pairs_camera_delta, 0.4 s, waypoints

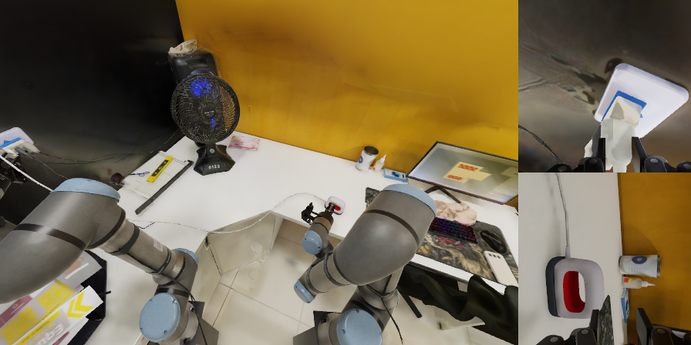R 363 173 978, 54 -32 78, 22 -84 -49, 37. L -877 -53 686, -39 -64 66, -37 -55 -75, 26. Camera 965, 2 -69 -73

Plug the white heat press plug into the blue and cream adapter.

R: position x=+0 y=+0 z=+0 grip=-1 | L: position x=+4 y=-1 z=+1 rotation rx=+0.0 ry=+0.1 rz=+0.1 grip=-26
